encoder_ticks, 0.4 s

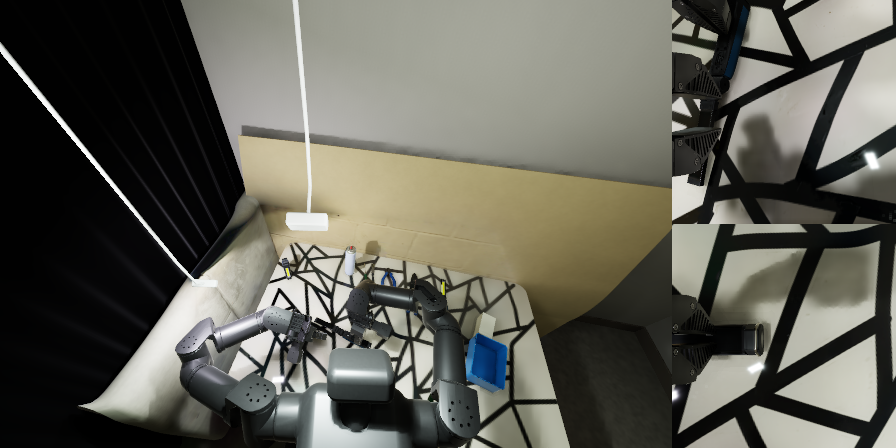R joints -85 -17 103 -86 58 -76 40, 335 -53 43, -2 -5 -100, -90 43 0, 8. L joints -62 65 -78 -125 -52 -40 -48, 333 120 93, 23 -40 -89, 38 88 -30, 28. Camera -68 44 1286, 66 2 -75, 3 -100 0
1085,1850,3225,1073,2705,1178,2504,8,1338,2790,1160,622,1451,1594,1504,28

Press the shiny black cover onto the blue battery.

1060,1858,3267,1066,2711,1211,2468,7,1338,2790,1160,622,1451,1594,1504,28
